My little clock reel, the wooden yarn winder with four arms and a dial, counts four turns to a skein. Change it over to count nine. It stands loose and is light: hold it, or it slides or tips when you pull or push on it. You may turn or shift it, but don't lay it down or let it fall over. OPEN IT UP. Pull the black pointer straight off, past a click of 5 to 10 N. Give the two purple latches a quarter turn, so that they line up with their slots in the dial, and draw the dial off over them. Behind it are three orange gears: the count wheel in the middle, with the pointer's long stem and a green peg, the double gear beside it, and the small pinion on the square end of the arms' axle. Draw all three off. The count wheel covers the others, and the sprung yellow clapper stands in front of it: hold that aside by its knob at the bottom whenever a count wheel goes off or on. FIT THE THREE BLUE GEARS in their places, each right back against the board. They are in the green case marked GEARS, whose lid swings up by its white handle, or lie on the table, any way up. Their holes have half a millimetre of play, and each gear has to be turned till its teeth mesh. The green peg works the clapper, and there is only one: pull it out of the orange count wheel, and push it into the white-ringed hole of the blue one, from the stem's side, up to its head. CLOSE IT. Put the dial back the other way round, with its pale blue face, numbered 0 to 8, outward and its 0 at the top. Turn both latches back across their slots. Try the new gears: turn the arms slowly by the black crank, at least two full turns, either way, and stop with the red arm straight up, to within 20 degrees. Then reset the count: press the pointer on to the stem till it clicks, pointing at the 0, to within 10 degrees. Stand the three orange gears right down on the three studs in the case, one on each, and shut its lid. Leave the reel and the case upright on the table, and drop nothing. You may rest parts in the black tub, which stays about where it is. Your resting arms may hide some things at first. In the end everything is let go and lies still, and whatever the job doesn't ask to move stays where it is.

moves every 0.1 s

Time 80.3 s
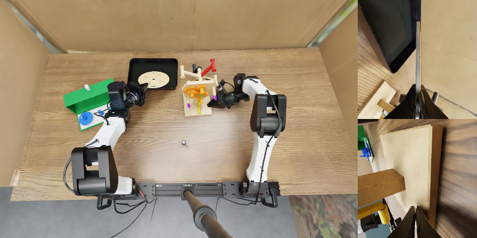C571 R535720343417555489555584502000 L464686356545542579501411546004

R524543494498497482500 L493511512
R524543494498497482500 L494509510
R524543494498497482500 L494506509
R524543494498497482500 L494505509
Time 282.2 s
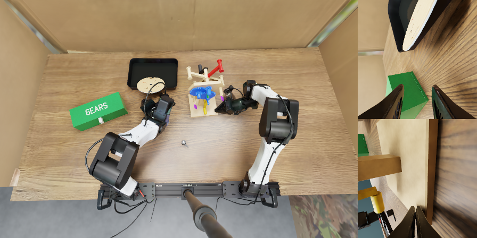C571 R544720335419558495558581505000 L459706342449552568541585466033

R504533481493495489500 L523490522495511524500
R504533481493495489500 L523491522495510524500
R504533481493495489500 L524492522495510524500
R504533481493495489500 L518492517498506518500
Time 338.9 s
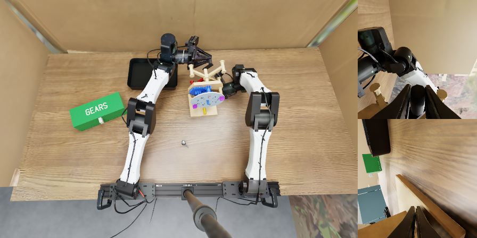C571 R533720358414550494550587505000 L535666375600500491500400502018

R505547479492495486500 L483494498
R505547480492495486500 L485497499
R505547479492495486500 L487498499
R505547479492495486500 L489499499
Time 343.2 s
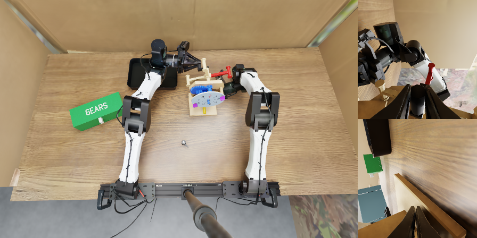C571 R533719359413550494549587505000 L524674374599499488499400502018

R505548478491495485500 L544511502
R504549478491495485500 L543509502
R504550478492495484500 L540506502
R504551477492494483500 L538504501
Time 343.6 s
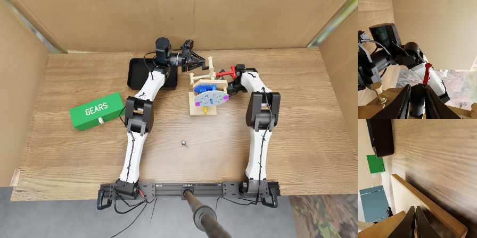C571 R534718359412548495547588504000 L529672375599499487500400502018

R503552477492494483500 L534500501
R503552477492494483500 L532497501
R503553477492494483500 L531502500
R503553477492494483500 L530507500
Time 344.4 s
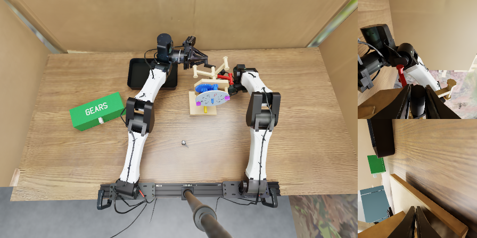C571 R534718359412547495547588504000 L531667375599499488500400502018

R503553477492494482500 L526515500
R503553477492494482500 L523516500
R503554476491494482500 L522517500
R503554476491494482500 L521517500
R503554476492494482500 L521517500
R503554477492494482500 L517517499
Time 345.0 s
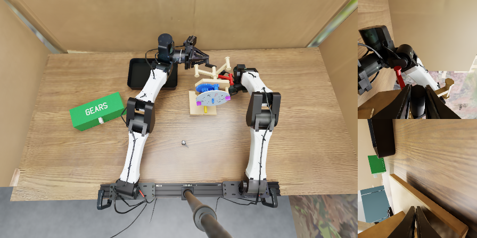C571 R534718359412547495547588504000 L532667375599499489499400501018

R503554476491494482500 L513518499
R503554476491494482500 L509518499
R503554476491494482500 L506520499
R503554476491494482500 L503520498
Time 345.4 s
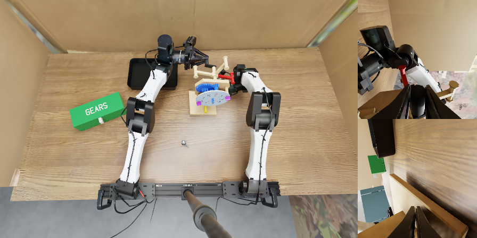C571 R534718359412547495547588504000 L531668375599499489499400501018

R503554476491494482500 L500517498
R503554476491494482500 L497512498
R503553476491494482500 L495506497
R503553476491494483500 L494501497
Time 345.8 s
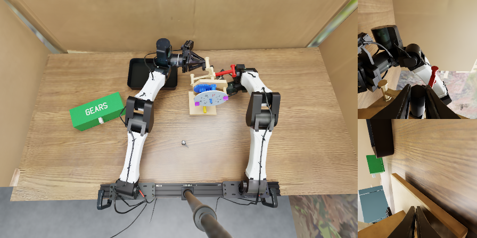C571 R534718359412548495548588505000 L529674375599500489500400502018

R503552476491494483500 L494496497
R504551477491495484500 L493492496
R504550477490495484500 L492489496
R505549476490495485500 L496487496
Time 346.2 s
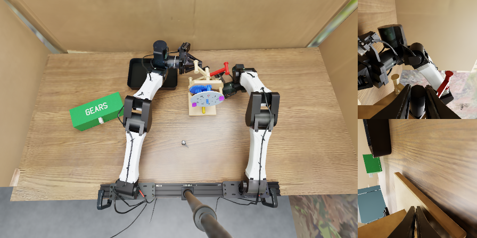C571 R533719359414550495550587506000 L525677375599500489500400502018

R505548477490495486500 L497485496
R505548478491495486500 L497484496
R505548478491495486500 L497484496
R505547478491496486500 L495484496
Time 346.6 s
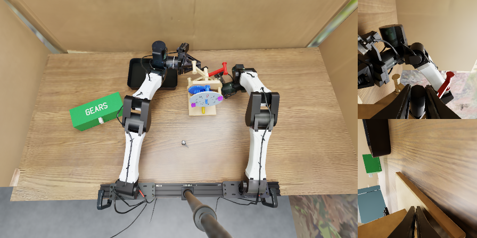C571 R533720359414550495550587506000 L524677375599500490500400502018

R505547478491495486500 L492484496
R505547477490496486500 L491485496
R505547477491496486500 L492485496
R505547477490495486500 L493487496
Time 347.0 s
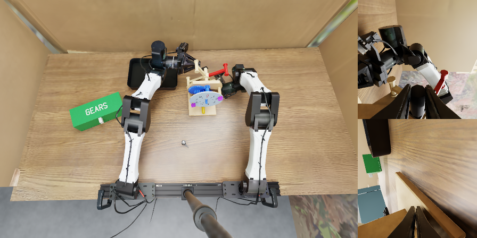C571 R533720359414550495550587506000 L524677375600500491500400502018

R505547477490496486500 L494487496
R505547478491495486500 L494487495
R505547477491495486500 L495487495
R505547478491495486500 L495487495
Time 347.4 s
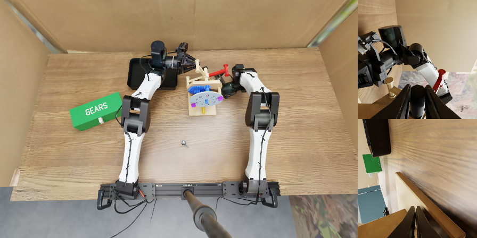C571 R533720359414550495550587506000 L523676375600500492500400502018

R505547478491495486500 L496489495
R505547478491495486500 L497493496
R505547478491496486500 L499497497
R505547478491495486500 L499501497
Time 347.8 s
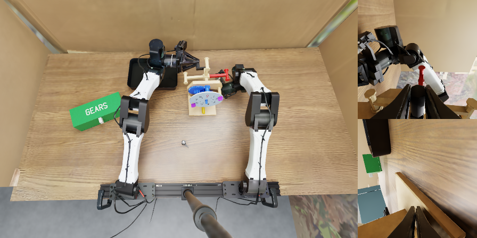C571 R533720359414550495550587506000 L522673375600500492500400502018

R505547477490496486500 L500502497
R505547478491496486500 L500502497
R505547478491496486500 L500501497
R505547477490496486500 L500501497
R505547477490496486500 L499501497
R505547477490496486500 L500501497
R505547477490496486500 L501511499
R505547477490496486500 L503520500
R505547477490496486500 L505523501
R505547477490495486500 L506527501
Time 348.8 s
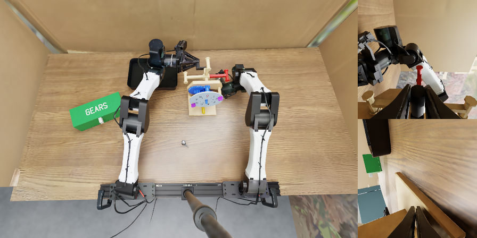C571 R533720359414550495550587506000 L522673375600499492500400502018

R505547477490496486500 L508531501
R505547478491495486500 L511534501
R505547478491495486500 L514536501
R505547478491496486500 L517537502
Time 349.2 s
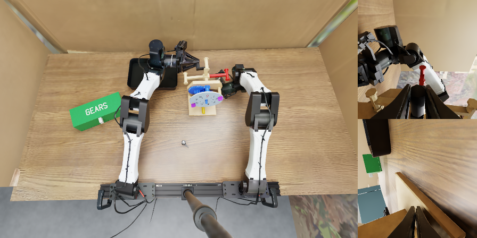C571 R533720359414550495550587506000 L522674375600499492499400502018

R505547478491496486500 L520532502
R505547477490496486500 L523526502
R505547477490496486500 L524521502
R505547477490496486500 L527520502
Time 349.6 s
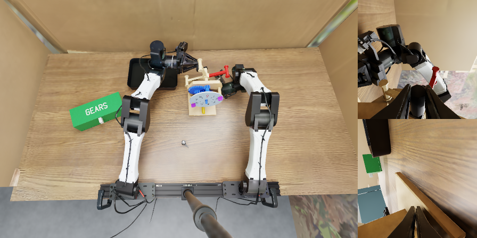C571 R533720359414550495550587506000 L523675375600499490499400502018

R505547477491495486500 L528519502
R505547477491495486500 L528519502
R505547477491495486500 L528519502
R505547477491495486500 L527519502
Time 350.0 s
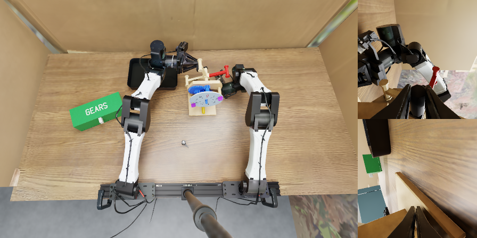C571 R533720359414550495550587506000 L523675375599499490499400502018

R505547477491495486500 L527519502
R505547478491495486500 L527519502
R505547478491495486500 L527519502
R504548478491495485500 L524517502
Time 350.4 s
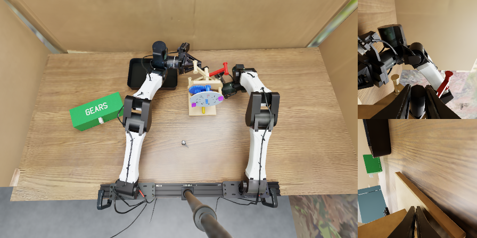C571 R533719359413550495550587505000 L525678375599499489500400502018

R504548478491495485500 L520513501
R504548478491495485500 L517509501
R504547477491495486500 L516507501
R505547477491495486500 L516506501
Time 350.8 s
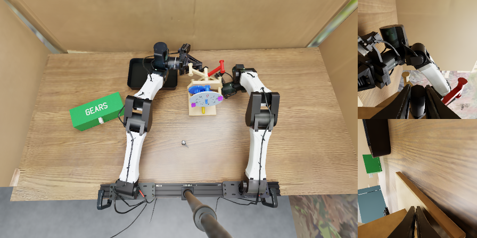C571 R533720359414550495550587506000 L526679375599500489500400502018

R504547477491495486500 L516506501
R504547477491495486500 L514505501
R504547477491495486500 L510503501
R505547477491495486500 L507501501
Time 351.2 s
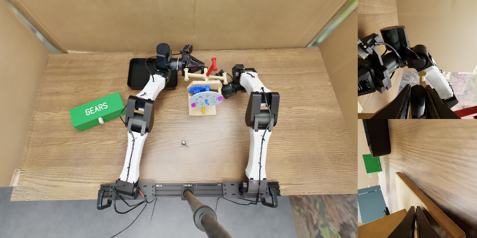C571 R533720359414550495550587505000 L529680375600500490500400502018

R505547477491495486500 L505501501
R505547478491495486500 L505501501
R505547478491495486500 L505501501
R505547478491495486500 L504501502
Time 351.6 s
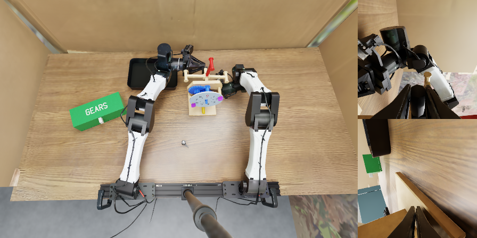C571 R533720359414550495550587505000 L530680375600500491500400502018

R505547478491495486500 L502500501
R505547478492495486500
R505547478492495486500 L497500501
R505547478491495486500 L497500501
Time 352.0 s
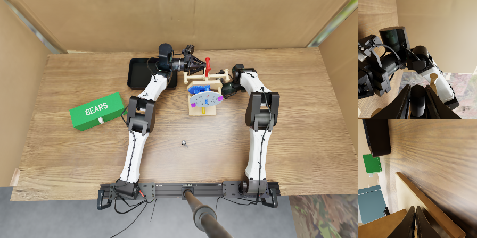C571 R533720359414550495550587505000 L531680375600500491500400502018

R505547477491495486500 L501495501
R505547478491495486500 L506490501
R505547478491495486500 L508488501
R505547478491495486500 L509487501
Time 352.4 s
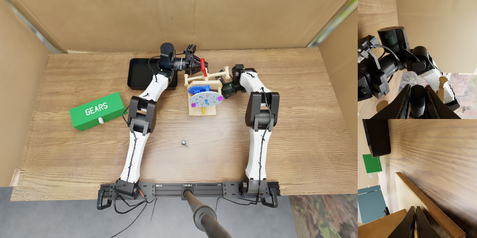C571 R533720359414550494550587505000 L533680375600500490500400502018

R505547478492495486500 L508486501
R505547479492495486500 L506486502
R505547478491495486500 L504486502
R506547478491495486500 L502488502
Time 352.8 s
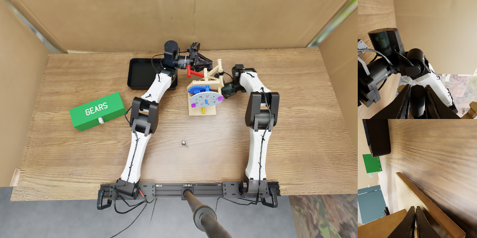C571 R533720359414550494550587505000 L537676375600500491500400502018

R505547478491495486500 L499491502
R505547479492495486500 L499494502
R505547479492495486500 L498498502
R505547478491495486500 L498500502
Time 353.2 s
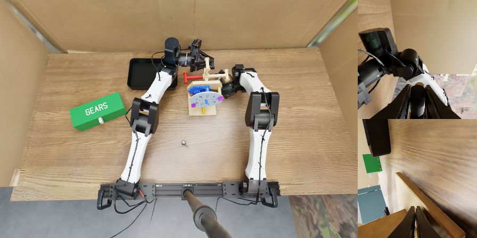C571 R533720359414550494550587505000 L538672375600499490500400502018

R506547478491495486500 L498503502
R505547479492495486500 L497503502
R505547479492495486500 L497504502
R505547478491495486500 L498504502
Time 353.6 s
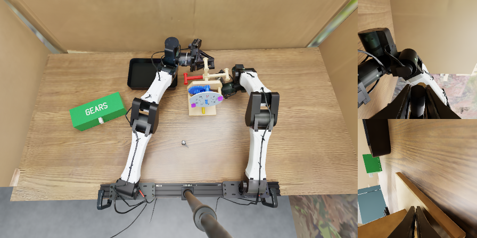C571 R533720359414550494550587505000 L538671375600499490500400502018

R505547478491495486500 L498504502
R505547479492495486500 L498504502
R505547479492495486500 L498505502
R505547478491495486500 L498504502
R505547478491495486500 L498504502
R505547479492495486500 L498504502
R505547479492495486500 L498504502
R505547478491495486500 L498504501
R505547478491495486500 L498504501
R505547479492495486500 L498504501
R505547479492495486500 L498504501
R505547478491495486500 L498504501
R505547478491495486500 L498504501
R505547479492495486500 L498504501
R505547479492495486500 L498504501
R505547478491495486500 L498504501
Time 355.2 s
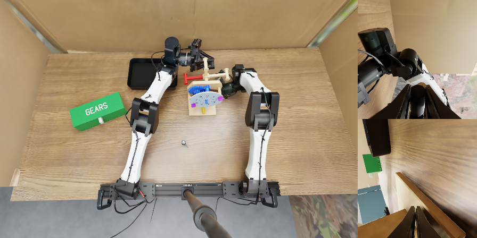C571 R533720359414550494550587505000 L538671375600500490500400502018

R505547478491495486500 L498504501
R505547479492495486500 L499503501
R505547479492495486500 L499503501
R505547478491495486500 L498502501
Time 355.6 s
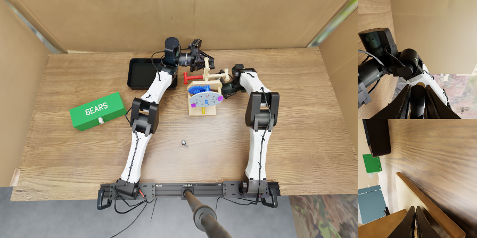C571 R533720359414550494550587505000 L538672375600500490500400502018

R505547478491495486500 L498494501
R505547479492495486500 L497485500
R505547479492495486500 L496482500
R505547478491495486500 L496477499
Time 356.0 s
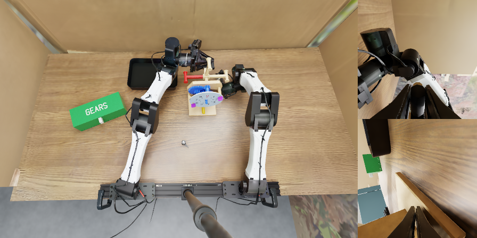C571 R533720359414550494550587505000 L538672375600500490501400502018

R505547478491495486500 L494473499
R505547478491495486500 L492469499
R505547479492495486500 L490466499
R505547479492495486500 L487464499
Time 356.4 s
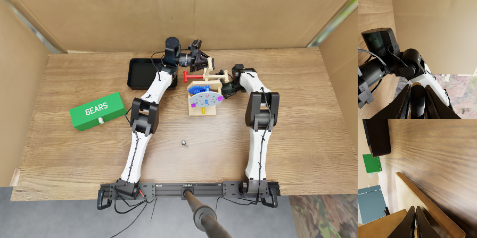C571 R533720359414550494550587505000 L538673375600501490501400502018

R505547478491495486500 L485463499
R506547478491495486500 L482462498
R505547479492495486500 L479463498
R505547479492495486500 L477465498
R505547478491495486500 L476467498
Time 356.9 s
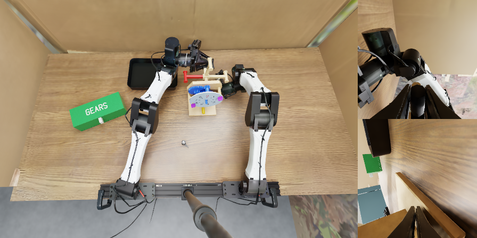C571 R533720359413550494549587505000 L538673375600501491501400502018

R506547478491496486500 L474467498
R506548479492496485500 L472467498
R507548478491496485500 L472465498
R507548478491496485500 L474464498
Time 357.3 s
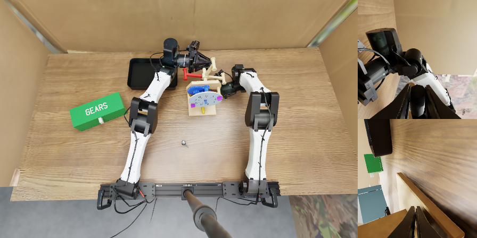C571 R533719359413549494549587506000 L536674375600501491501400502018

R507549477491496484500 L476462498
R508549477491496484500 L477460498
R508549477490495484500 L477460497
R508549477490495484500 L478460497
